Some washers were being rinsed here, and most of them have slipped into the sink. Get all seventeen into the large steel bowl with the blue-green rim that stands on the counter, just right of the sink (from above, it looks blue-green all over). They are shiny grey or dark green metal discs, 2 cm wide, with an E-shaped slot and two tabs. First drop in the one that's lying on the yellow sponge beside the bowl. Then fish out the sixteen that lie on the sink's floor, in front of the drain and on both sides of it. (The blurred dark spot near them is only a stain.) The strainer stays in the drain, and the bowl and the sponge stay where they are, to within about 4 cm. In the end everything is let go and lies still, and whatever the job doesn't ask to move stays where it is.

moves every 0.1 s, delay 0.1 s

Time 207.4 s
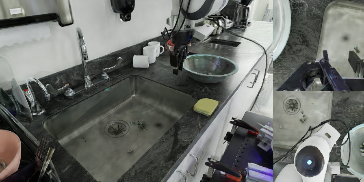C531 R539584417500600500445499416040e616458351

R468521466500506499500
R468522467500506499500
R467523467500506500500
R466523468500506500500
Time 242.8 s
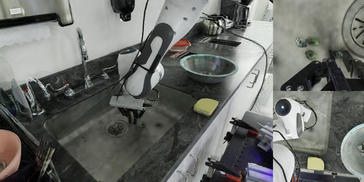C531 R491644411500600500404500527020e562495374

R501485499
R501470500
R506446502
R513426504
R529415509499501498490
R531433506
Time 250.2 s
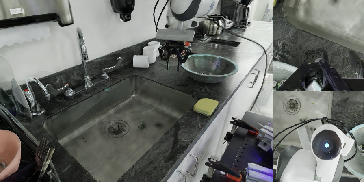C531 R537587431499600499406499535040e609460359

R465529479501504499500
R465530479501504499500
R464531480501504499500
R464532480500504499500
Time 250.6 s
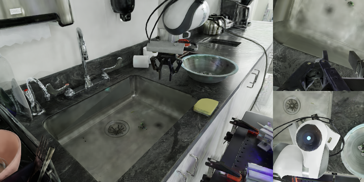C531 R527597423499600500406499535040e601463362

R464533481500504499500
R464535481500504499500
R465537482500504499500
R466538482500504499500
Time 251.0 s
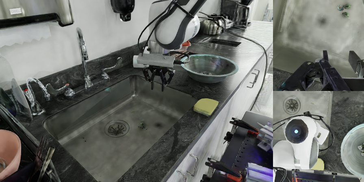C531 R520605418499600500407499536040e594466364

R467539483500504499500
R468540483500504499500
R469542485500504499500
R471544486500503499500
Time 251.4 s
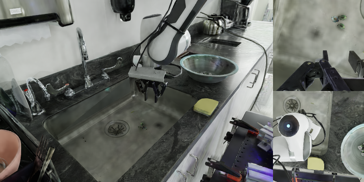C531 R512616412500600500407500537040e584472367

R475547488500503500500
R479546491500503500500
R484536494500504500500
R487531497500504499500
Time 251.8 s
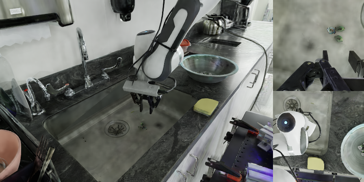C531 R507629409500600500407500538040e576479370

R489526498500503499500
R491523498
R492521498
R492518497
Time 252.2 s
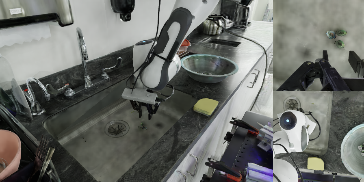C531 R506637409500600500408500538040e571484372

R492515497
R492513497
R493509497
R493509496
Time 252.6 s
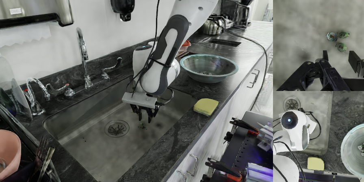C531 R506641409500600500408500538040e568487373

R493509496
R494509496
R494507496
R494505496
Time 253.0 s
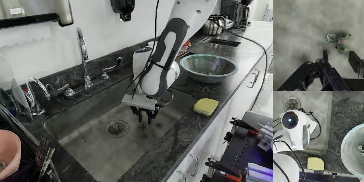C531 R506643409500600500408500538040e567488374

R493503496
R493502496
R494501497
R497501497
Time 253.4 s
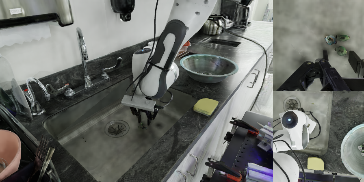C531 R505644409500600500408500539040e567489374

hold
hold
R502500501
R502499501
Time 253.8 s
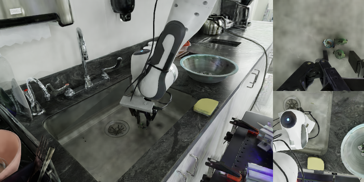C531 R504644408500600500408500540040e566490374

R502499501
R502499501
R502499501
R502499501
R501499501
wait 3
R500499500500500500460
R500499500500500500460
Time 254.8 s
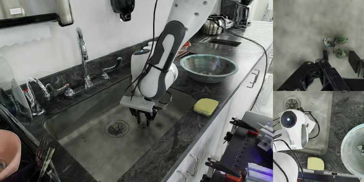C531 R504644408500600500409500540038e566490374

R501500500500500500463
R501500500500500500473
R501500500500500500479
R501500500500500500479
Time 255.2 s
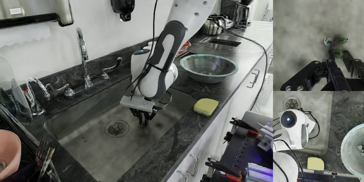C531 R504644408500600500409500540021e567489373

R500500500500500500479
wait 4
R500485500
R500470500
R504446501500495500490
R509426503500490500490
R521415506500486500490
R534412509500483500490
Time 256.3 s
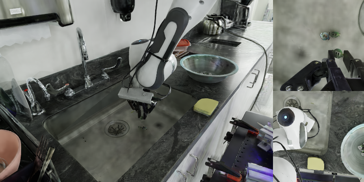C531 R503629410500600499407501536021e573481371

R533437507501487500490
R541443510501486500490
R547447512501485500490
R555445517501482500490
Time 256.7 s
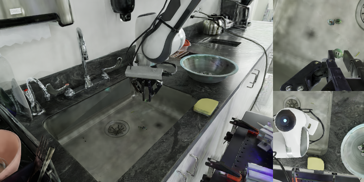C531 R510612413500600499403500526021e586471367

R561441521502482500490
R567441524502481500490
R570444524502481500490
R564454521502481500490
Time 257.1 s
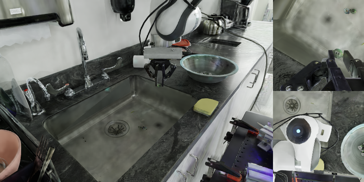C531 R525596421500600498401500511021e600463362

R557464518502481500490
R550473515502481500490
R546478515503481500490
R546482516503481499490
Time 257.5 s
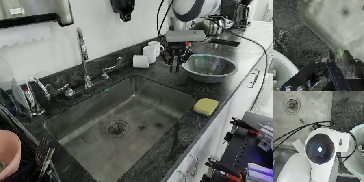C531 R540585427499600498400499495021e612459356

R546483518503481499490
R547485518502481499490
R548487519502481500490
R548490520502481500490
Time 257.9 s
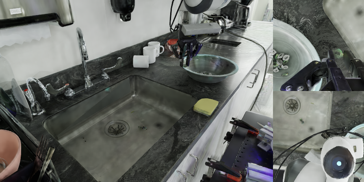C531 R554580433500600498403499477021e619458353

R549493520502481500490
R548498520503481499490
R548502519503481499490
R546509519503481499490
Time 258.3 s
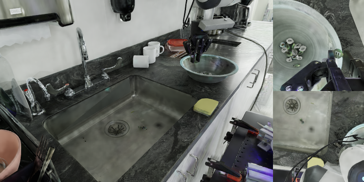C531 R567580439499600498408499461021e623457352

R543514519503481500490
R539522519503481500490
R535528520504481500490
R528534518504482499490
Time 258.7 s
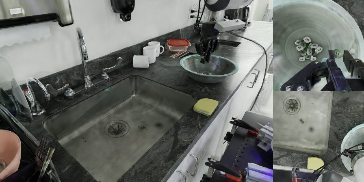C531 R579584443499600497415497447021e624458354

R522536516504483499490
R516534515503485499490
R510524512503489499490
R506520511503491500490
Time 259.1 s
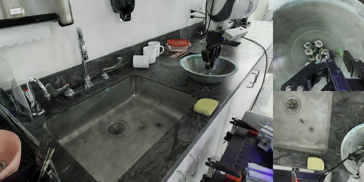C531 R585593445501600497423499436021e622458358

R503517510503493501490
R502516510503493501490
R502516509503494501490
R502515508503494501490
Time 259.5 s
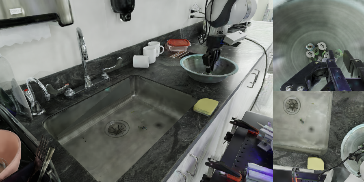C531 R586596446501600497426499432021e619459361

R502515508503495501490
R502514508503495501490
R503513508503495501490
R502510508503496501490
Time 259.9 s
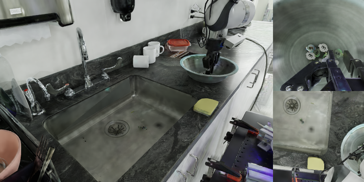C531 R586599446501600497429499430021e617459363

R502507507503497501490
R501505507503497501490
R501503507503498502490
R501503507503498502490
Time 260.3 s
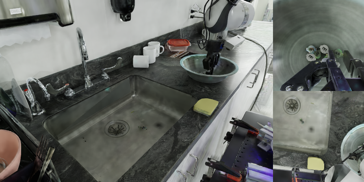C531 R586601446501600497430499429021e616460364

R501503507503498501490
R501503505503498501490
R501503503
R501502502
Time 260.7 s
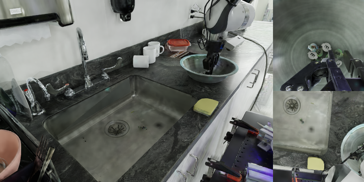C531 R586601448500600500431500428021e616460364

R500500501
hold
hold
hold
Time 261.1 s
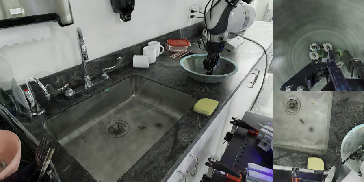C531 R587602448500600500431500428021e616460364

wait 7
R499494500499500500519
R499489499499500500519
R495466496499496500519
R491443491499492499511
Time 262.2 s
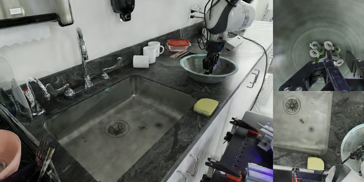C531 R586600449499600501431500427037e618459362

R478430483499488499500
R469426476500487499500
R465443471500487499500
R465463470500487498500
